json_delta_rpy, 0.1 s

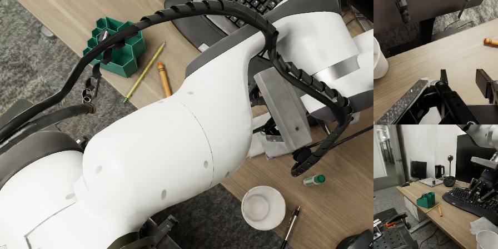R 621 -82 161, -48 26 -84, 33 94 11, 44. Camera 408 -121 1052, 13 13 -98, 71 -70 0

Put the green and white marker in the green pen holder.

{"arm": {"position": {"x": 2.7, "y": -15.0, "z": 0.0}, "rotation": {"roll": -0.7, "pitch": -1.5, "yaw": 2.0}}}
